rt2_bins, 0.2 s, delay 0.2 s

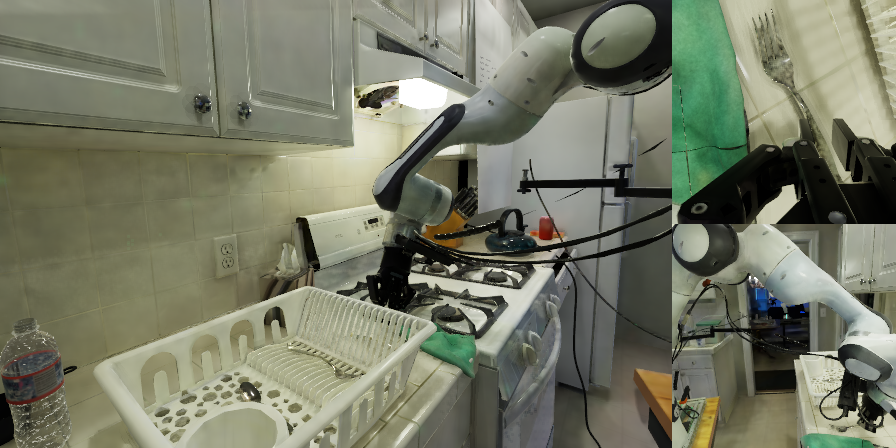R 619 -136 57, 7 49 -87, 60 68 43, 22. Camera 397 534 385, 44 -88 -15, -89 -45 -3

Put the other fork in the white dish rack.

0 129 130 124 122 118 144 192
